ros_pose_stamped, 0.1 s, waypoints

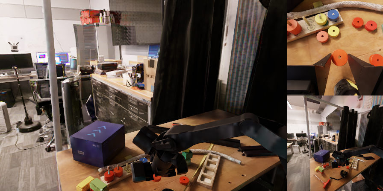R 431 58 50, 48 -28 -83, -50 -87 0, 33. Camera 51 462 506, 71 -65 -27, -68 -73 -2
pose: {position: {x: 0.4313, y: 0.0576, z: 0.0501}, orientation: {x: 0.924, y: -0.248, z: 0.280, w: 0.076}}
gripper: {position: 0.0331}

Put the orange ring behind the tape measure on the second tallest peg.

pose: {position: {x: 0.4523, y: 0.0654, z: 0.0601}, orientation: {x: 0.924, y: -0.251, z: 0.278, w: 0.074}}
gripper: {position: 0.0274}
